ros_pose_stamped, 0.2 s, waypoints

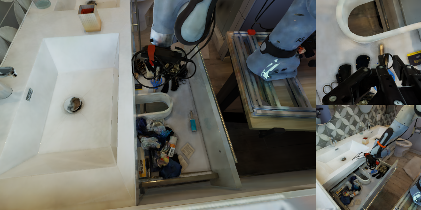R 494 87 -115, 9 26 -96, 99 -15 5, 16. Camera 473 512 435, 2 -45 -89, -100 -5 0
pose: {position: {x: 0.4944, y: 0.0866, z: -0.1154}, orientation: {x: -0.748, y: -0.650, z: -0.119, w: 0.069}}
gripper: {position: 0.0162}

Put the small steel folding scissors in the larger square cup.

pose: {position: {x: 0.5096, y: 0.0519, z: -0.1002}, orientation: {x: -0.710, y: -0.657, z: -0.200, w: 0.153}}
gripper: {position: 0.0001}
